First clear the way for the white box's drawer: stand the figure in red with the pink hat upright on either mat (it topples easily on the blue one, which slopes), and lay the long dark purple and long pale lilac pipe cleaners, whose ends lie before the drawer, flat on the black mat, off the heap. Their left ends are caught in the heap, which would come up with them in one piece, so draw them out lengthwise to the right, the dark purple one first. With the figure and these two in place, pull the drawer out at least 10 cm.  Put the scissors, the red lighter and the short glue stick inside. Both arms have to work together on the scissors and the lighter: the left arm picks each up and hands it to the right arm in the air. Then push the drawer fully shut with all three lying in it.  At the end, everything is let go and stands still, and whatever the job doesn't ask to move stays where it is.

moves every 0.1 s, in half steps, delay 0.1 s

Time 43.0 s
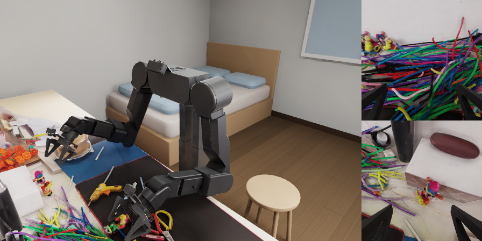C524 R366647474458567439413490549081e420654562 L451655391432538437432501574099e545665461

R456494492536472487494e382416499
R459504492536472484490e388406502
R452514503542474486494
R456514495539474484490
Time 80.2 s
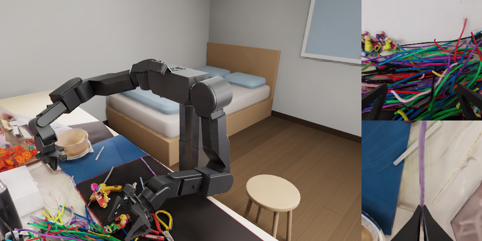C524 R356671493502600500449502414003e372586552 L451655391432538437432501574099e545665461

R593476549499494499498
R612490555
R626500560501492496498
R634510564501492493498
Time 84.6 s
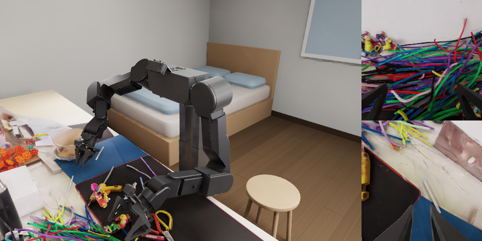C524 R384664486466575443407481531025e384604583 L451655391432538437432501574099e545665461

R384512468469552499500
R387514473472552499500
R393514476473550497500
R420510482480536498500
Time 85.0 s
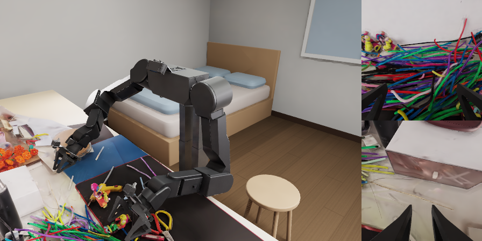C524 R361664479445561443424493565028e386613577 L451655391432538437432501574099e545665461

R446510492489526498500e517542481
R475510504494514497500e514526496
R492510506497506497500
R499506507
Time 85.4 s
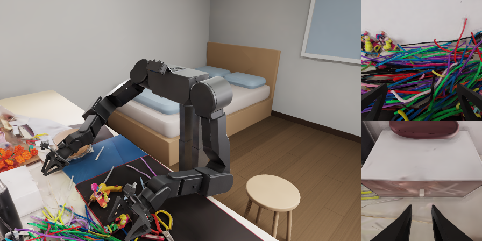C524 R352665476437557446435499576028e388620573 L451655391432538437432501574099e545665461

R499504507
R499504507
R499504507
R499504507
R497502506
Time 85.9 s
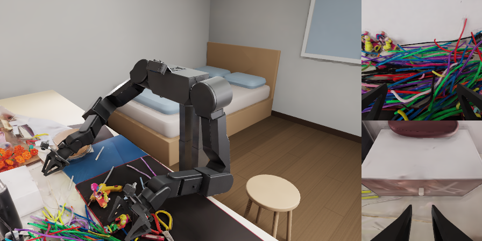C524 R352666476438557447435500576028e388621573 L451655391432538437432501574099e545665461

hold
hold
R494508497
R488514492
R475528486
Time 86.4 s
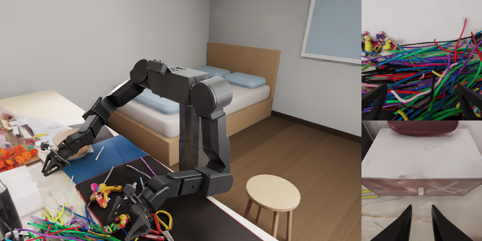C524 R351666476438557447435500576028e388621573 L451655391432538437432501574099e545665461

R469534472
R469532469
R466520475
R473506479
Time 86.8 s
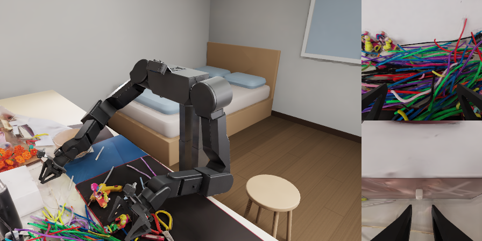C524 R347674473438558447435500576028e388624569 L451655391432538437432501574099e545665461

R485502484
R494494486
R496490486
R496488486
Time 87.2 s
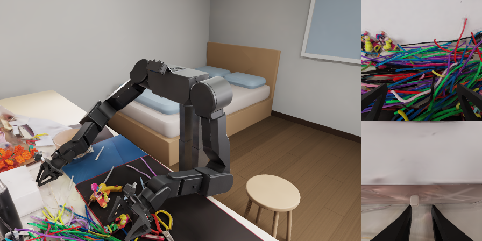C524 R345676473438559448436499577028e388624567 L451655391432538437432501574099e545665461

R498490487
R498490487499498501473
R499490486499498501473
R495490493499500501486
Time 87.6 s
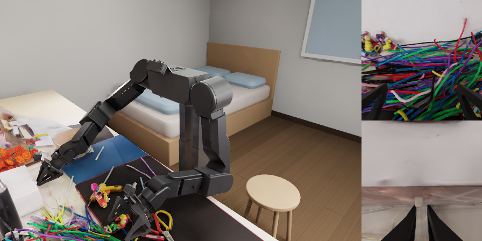C524 R345676471438558447435500576012e388624567 L451655391432538437432501574099e545665461

R494490497500500503491
R494490497500498503491
R496492496499498501491
R502492504
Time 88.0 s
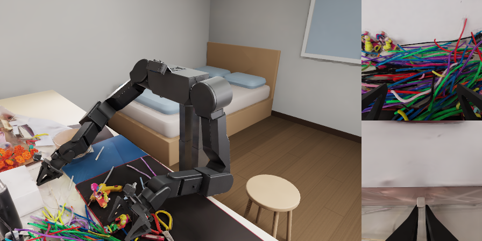C524 R345676471438559447435500576010e388624566 L451655391432538437432501574099e545665461

R512492511
R534496525
R552496541
R561492552
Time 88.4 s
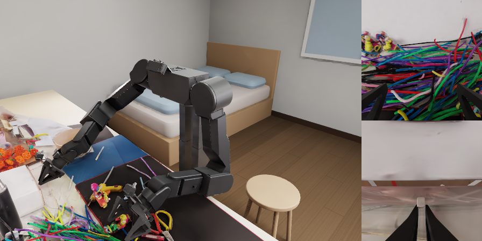C524 R348676473438558448435500576010e389625568 L451655391432538437432501574099e545665461

R565492553
R565492553e529506561 L503500506498506496500
R562492553e531506558 L508500510500512492500
R553494545 L518498519496528483494
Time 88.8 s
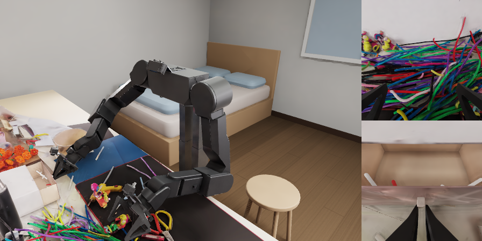C524 R359676483438558447435500576010e392625578 L450656392431540439434501575099e546664459

R544492537 L527492527492540476494
R530492524 L536492529489544471490
R521492516 L530490535491548471493
R510492509 L530490538491548471490
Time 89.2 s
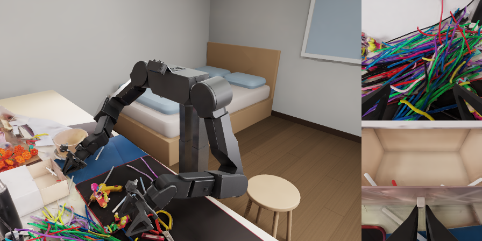C524 R366676488438558447435500576010e395625584 L454656398424551460459511591088e558658448

R509494505 L532490534490548469494
R506494505 L530490535490550469490
R506494505 L527490533489550471494
R506494505499500501515 L526492531489550471491
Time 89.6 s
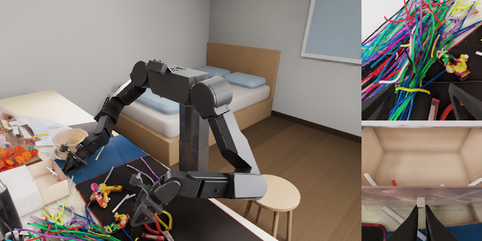C524 R366676489438558447435500576010e396625584 L461657406427567485497519598075e568647432

R506494505499500501515 L527502533490550469495
R512488508500498500514 L529512531491548471492
R519494517 L530522530493548469495
R549486523506498497500 L531530525494546468493
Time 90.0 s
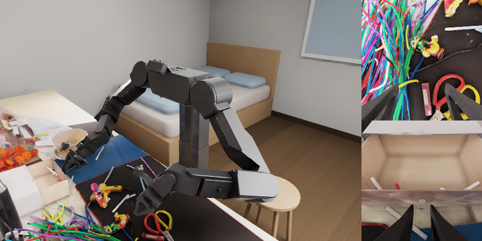C524 R367673489438557446435500576023e396624585 L466657415440580506537521590065e570635417

R579480523505498494500 L530530524493546466500
R615480510505494488500 L531528525493546466493
R638486503508492485500 L530528527494548468495e460442434
R648486491508490483500 L530528524494544471493e457440437
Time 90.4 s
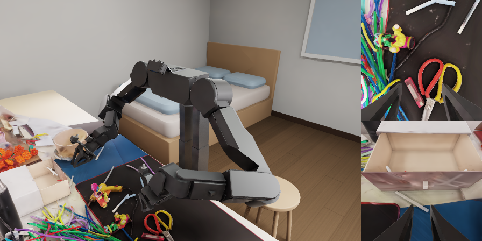C524 R379667495437560451437497577024e396624585 L472662423464591520570513570056e564627406

R653486479506488481500 L535526518493542469495
R646486454503488484500e501564391 L525520514496530478500
R642498447506488484500e509570368 L510516509496518486500
R640520440509490481500 L503508503498506493500e480464474
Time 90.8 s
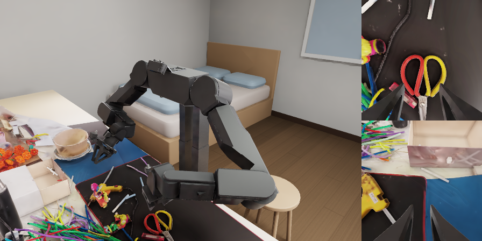C524 R405662493443567452434498575024e398633573 L478666427486596522587501549050e557619397

R624526434512490487500 L497504503e486460474
R613528437511498488500e730656516 L509500487494502497500
R625536457512506478500e766638513 L508500491
R609530448509506481500 L504502498
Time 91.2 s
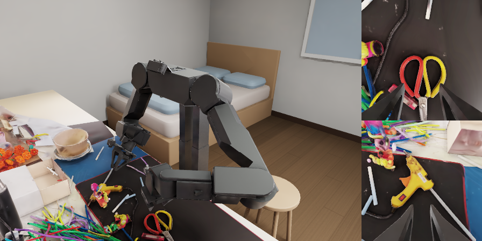C524 R430664481452574453428497569024e422655562 L477667427487597523588500548050e554614393

R593530438505504486500 L504502498e494474486
R583540438508500491500 Le493468483
R586548443511498491500e628518459 L507496493
R576542455508496491500e628512478
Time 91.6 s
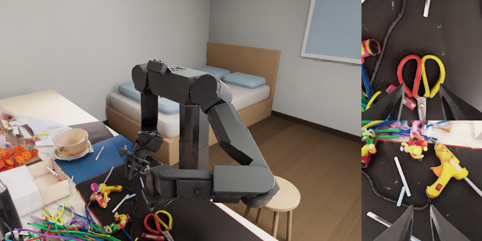C524 R445668469455577456429499570024e449665555 L478667427489597522588499548050e554612392

R557534476506504487500 L496498504
R519520490506502497500 L494498503
R505510494e520500496 Le494486492
R508504494e518500498 Le494486492
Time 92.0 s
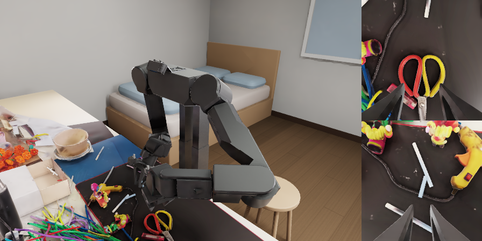C524 R454673465458581458429499570024e464667552 L478667427488597523588500548050e554611392

R510504495 L504500496
R513506498 L503502497
R511506497
R510504498
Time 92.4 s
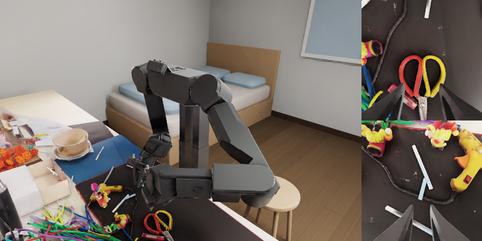C524 R454673464458580458429499570024e465667552 L478667427488597523588500547050e553610391

R507502498
hold
hold
hold
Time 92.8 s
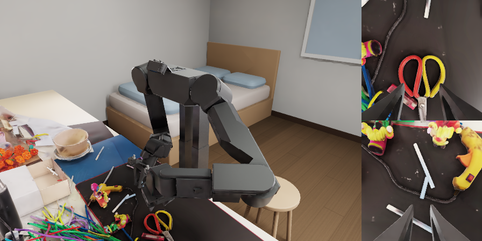C524 R454673464458581458429500570024e466667552 L478667427488597523588500548050e553610391

hold
R496508496 L501510499
R490516493 L503518497
R482532487500498500500 L506538500503500497495
R472542483e494500503 L504556498503500497495
R467538483e497500500 L502566504
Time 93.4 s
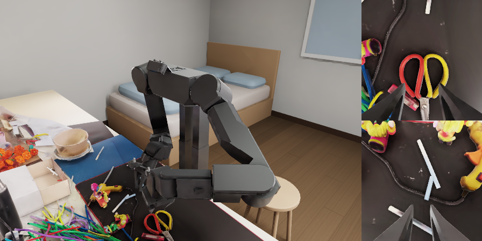C524 R454677462460581457428501569024e466667551 L478671426487597521589502546046e554611391

R471534490 L494560513
R485518489 L489544515
R487510494 L491534513
R488510495 L489522509
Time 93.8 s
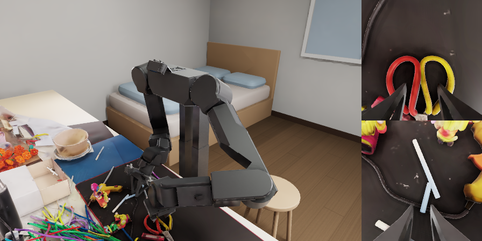C524 R451682461459581457428501570024e466667552 L479680426489597521589500546045e553615394

R488510495 L491516510
R489510498 L492510509
R489510498 L495506509
R489510498 L493504507
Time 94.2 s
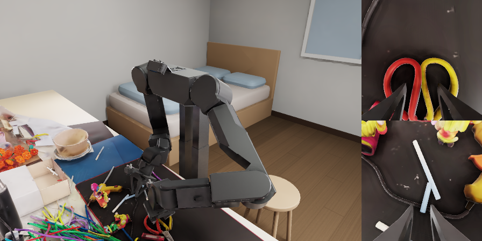C524 R451682460459580457428501570024e466667552 L479682427489597521589500547045e553617394

R489510498 L492504509
R489510498 L493504507
R489510498 L497504506
R489510498 L500502500
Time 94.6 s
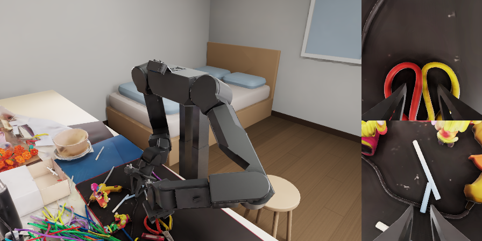C524 R451682460459580457428501570024e466667552 L478683428488597522588500547045e552618395

R489510498
R489510498
R490510499
R489506498
R489500498
R487498496
R487498496
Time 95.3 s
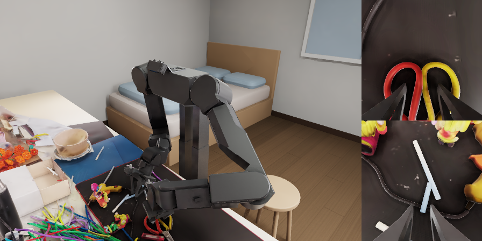C524 R451682460459581458428501570024e466667551 L478683428488597522588500547045e552618395

R487502496
R489506498
R489506498
R489506498
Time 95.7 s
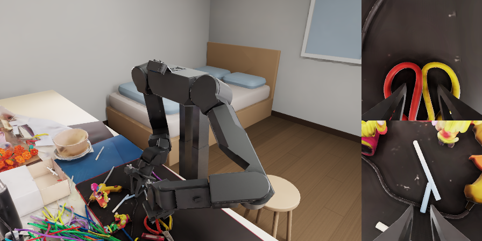C524 R451682460459581458428500570024e465667551 L478683428488597522588500547045e552618395

R490506499501500501476 L500500500500502500460
R490506499501500501476 L500500500500502500460
R491506498503498500489 L499498499500500500470
R491504498501498499494 L499498499500500500481
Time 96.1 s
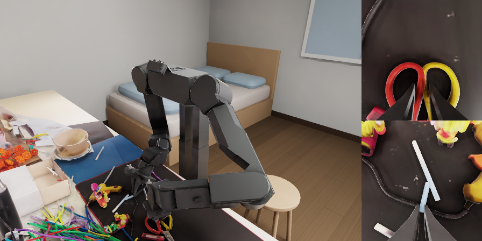C524 R451682460459581458428500570007e465667551 L478683428489597523589500546020e552618395

R490502499500500500494 L499500499497500500481
R492502500501500501494 L500500500499500499481
R494502500
R494502500
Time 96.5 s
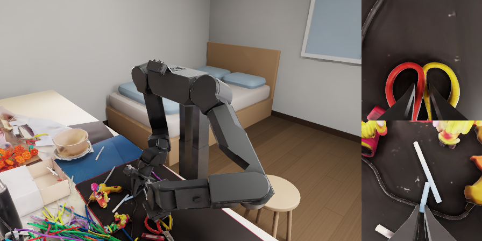C524 R450682459460581457428501569007e465667551 L478683428489597522588500547020e552618395

R496492502 L501492501
R497482503 L501482501
R493460510 L493454505503500503490
R489438515494500500494 L485428502504500504490
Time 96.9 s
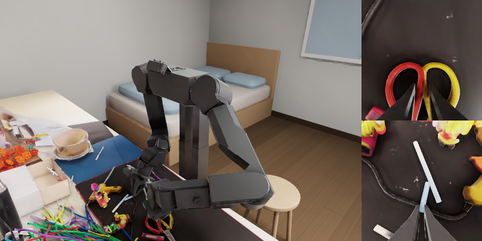C524 R450682460460582460428498569007e464667551 L478682429490597524588497548020e552617394

R465422527488496505494e493498532 L466396505506498508490
R443422545485494508494e479496554 L458382505510496509490
R423428568486496506494 L445372513515496511490
R426434576489492506494 L441370514516494509490
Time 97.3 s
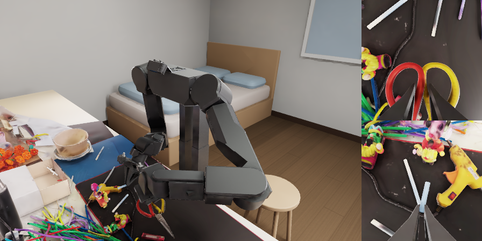C524 R442670465459579454425499566007e460666555 L470662431485593533586495551020e547611390

R407438567492494506494e431480570 L430380521519494512490
R395440557494498503494e429478555 L418388531525494517490e441456476
R375444546497506500494 L406402536531492517490e433468482
R366452544503504500494 L402412525533488514490
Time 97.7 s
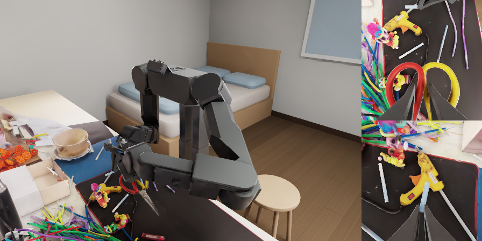C524 R425663478463580452423502563006e446662568 L455638436475584549583492556020e538605386

R361456541506506500494 L392420527538484515490
R363460541507506498495 L391418526538482515490
R365470537510508495495 L391410526539484516490
R365482537514510494495 L391410526539484516490
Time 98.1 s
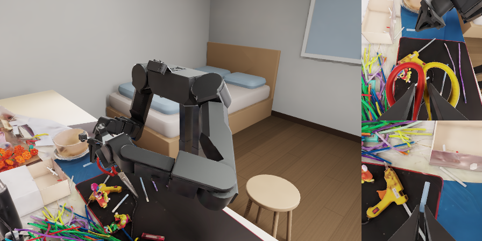C524 R400656485467584456424504565006e423653574 L434623443462565566577483561020e524605386

R364490531519510493495 L392420524541482518490
R371500524522510488495e391402510 L398424524543482518490
R372506519523510486495e402404498 L410450519548482516490
R375514519525510485495 L422474518549480517490
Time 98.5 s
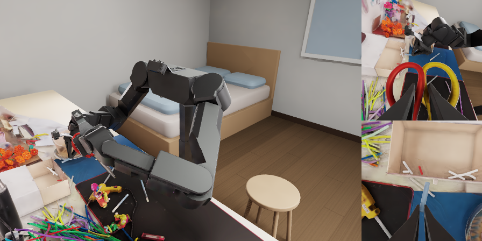C524 R375654490474591468428504569006e401635577 L413607449446537576573474564020e510611391

R382518512525510485495 L430504515553478516490
R390522503523510483495e434426460 L433512515553480516490e471596568
R410526489522508485495e441436446 L436508515552480514490e467592575
R424530480521510489495 L437502513553480516490
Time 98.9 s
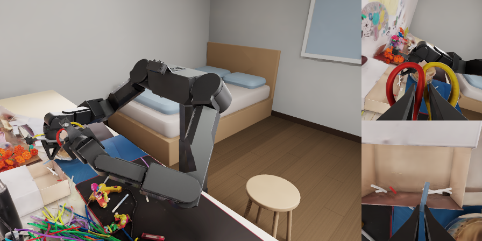C524 R353656490484597482432502573006e388621571 L399605453433501574568460561020e503626401

R459530474515506489495 L455504508537486512490
R484528467508502491495e478478453 L469508502524490506490
R502518480504498496495e486482477 L487502494509494502490
R498506496 L495498493
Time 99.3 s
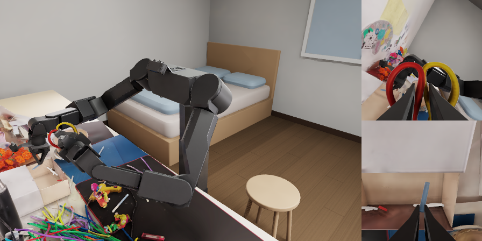C524 R344660487490599490435501576006e382615563 L391606456428479566566450556020e498636411

R506506497 L500496494
R506504497 L500496494
R504502496 L501496496
R505502494 L501496496
R506502497 L500496497
R506502497
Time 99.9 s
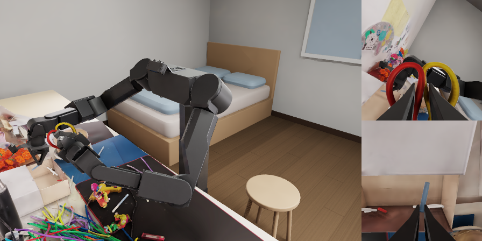C524 R344661487490599491436500576006e381614562 L391606455427478565566450556020e498636412

R503502497
hold
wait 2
R501514499
R503528497
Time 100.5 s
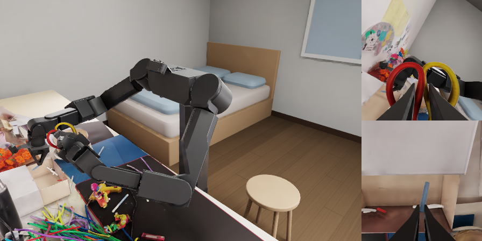C524 R343661486489599491435500576006e381614562 L391606455427478565565450557020e498636412

R507558498
R507588501e501506490
R510598509505500494495e501506490
R504578517508500497495
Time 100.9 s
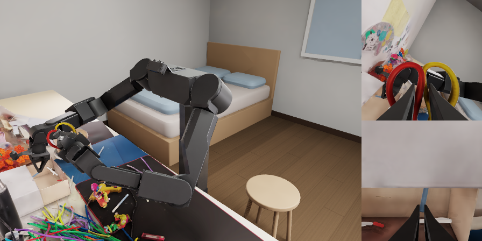C524 R344671484488599489434501575006e382616560 L391606455427478565565450557019e498636412

R493544510
R504532504
R506522505
R503514506e499496499
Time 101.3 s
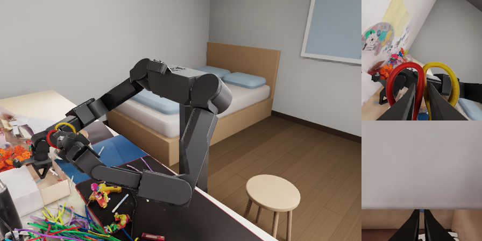C524 R344678485488599490434499575006e382617559 L391606455427478565565450557019e498636412

R503510506501502499515e497494500
R503506508503502497515
R503506506503500497513
R499502504
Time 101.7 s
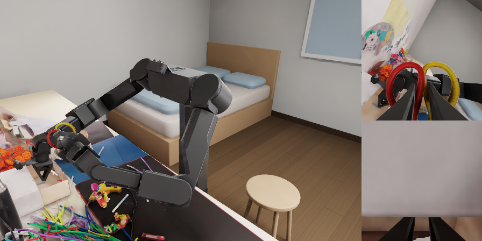C524 R344680485488599491434499575019e382617558 L391606455427478565565450557019e498636412

R497502506
hold
hold
R501484501
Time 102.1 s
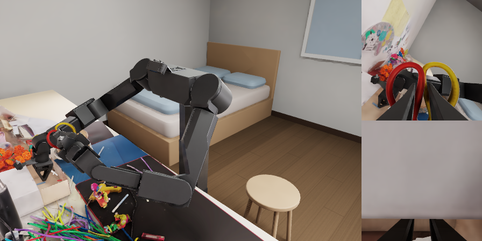C524 R344680485489599491434500575020e382616559 L391606455427478565565450557019e498636412

R500468503
R500428500496500502500
R503398497492498503500
R519390488475492504500e488450549
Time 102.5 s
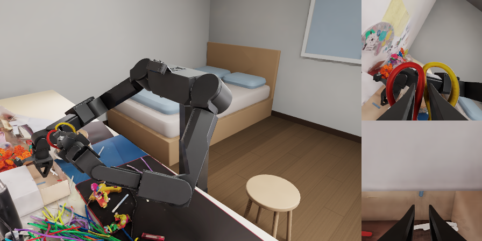C524 R346674487491599493435500576020e381614561 L391606455427478565565450557019e498636412

R534396480460488502500e496458564
R547408486452484503500
R561420477442482499500
R576442485442480496500
